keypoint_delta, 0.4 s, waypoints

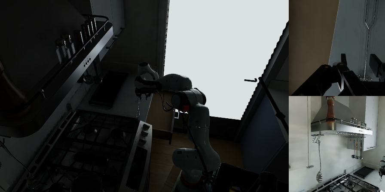R -8 1100 1219, -1 100 2, -100 -1 2, 44. Camera 1205, 0 66 75, 100 0 0

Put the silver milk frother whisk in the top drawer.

R465554523508499495499501494
